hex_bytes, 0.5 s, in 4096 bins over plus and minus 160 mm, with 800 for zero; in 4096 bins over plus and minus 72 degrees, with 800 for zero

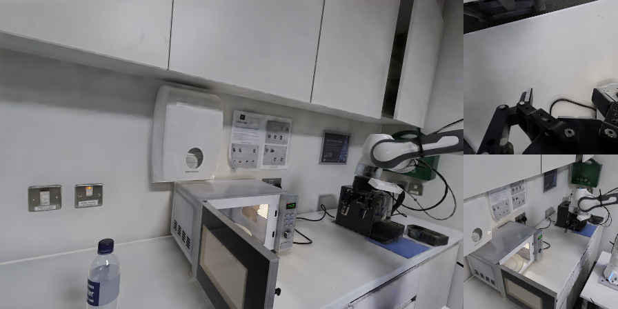R 520 288 880, -16 99 1, -94 -15 -31, 88. Camera 484, 1 10 99, 99 -10 0

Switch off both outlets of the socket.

0408FF89F98A5FC757000
